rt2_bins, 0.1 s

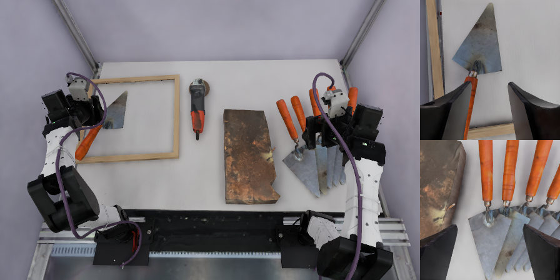R 285 -325 213, 75 25 -62, 31 -95 0, 88. L 383 426 168, 82 -4 -58, -4 -100 1, 51. Camera -142 -19 964, 46 4 -88, 2 -100 -3

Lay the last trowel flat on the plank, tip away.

0 128 128 128 128 128 128 0 126 134 128 128 126 127 109
